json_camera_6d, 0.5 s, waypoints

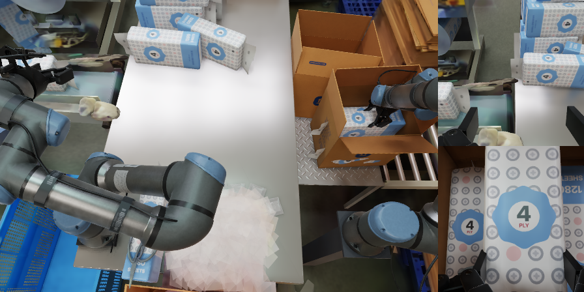R 674 -123 1342, -37 42 83, -4 -90 44, 74. L -478 -231 863, 4 -53 85, 100 4 -2, 88. Camera 1415, -1 -44 -90
{"right": {"position": [0.674, -0.123, 1.342], "rotation": [-0.928, -0.135, -0.348, -0.036, -0.895, 0.444], "gripper": 0.074}, "left": {"position": [-0.478, -0.231, 0.863], "rotation": [0.026, -0.846, -0.533, 0.999, 0.045, -0.023], "gripper": 0.088}}

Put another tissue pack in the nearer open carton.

{"right": {"position": [0.675, -0.108, 1.371], "rotation": [-0.928, -0.137, -0.346, -0.036, -0.893, 0.449], "gripper": 0.034}, "left": {"position": [-0.478, -0.231, 0.863], "rotation": [0.026, -0.846, -0.533, 0.999, 0.045, -0.023], "gripper": 0.088}}
